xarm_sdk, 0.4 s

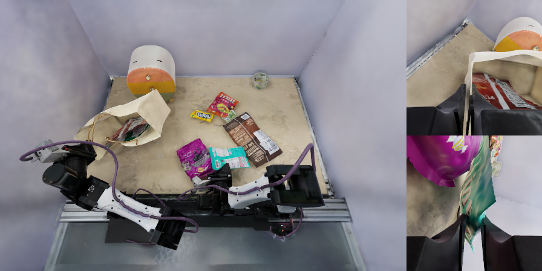R 167 -89 64, 94 5 -35, 34 8 94, 19. L 201 438 237, 93 37 -9, 36 -78 51, 5. Camera -108 12 857, 48 0 -88, 0 -100 0
right.set_servo_cartesian([166.7, -89.2, 63.9, 110.3, 3.3, 94.2])
right.set_gripper_position(182)
left.set_servo_cartesian([200.6, 438.4, 236.9, 99.6, -58.9, 103.4])
left.set_gripper_position(48)

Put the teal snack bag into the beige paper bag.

right.set_servo_cartesian([156.7, -87.5, 148.3, 103.0, 1.4, 93.1])
right.set_gripper_position(124)
left.set_servo_cartesian([200.5, 438.6, 236.8, 99.6, -58.9, 103.4])
left.set_gripper_position(0)
